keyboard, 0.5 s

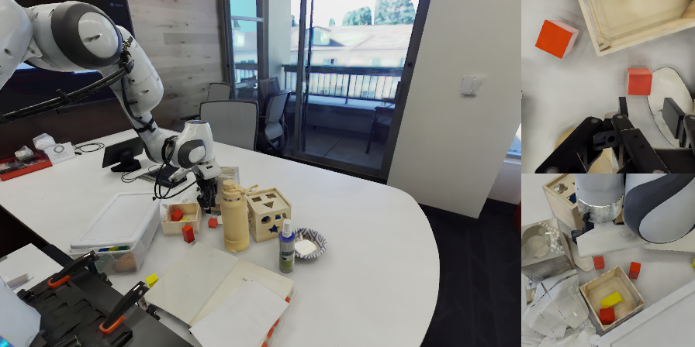R -209 561 827, 1 100 3, 22 -3 97, 41. Camera 658, -1 45 89, 100 2 0

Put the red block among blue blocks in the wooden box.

> f8 s1 x1
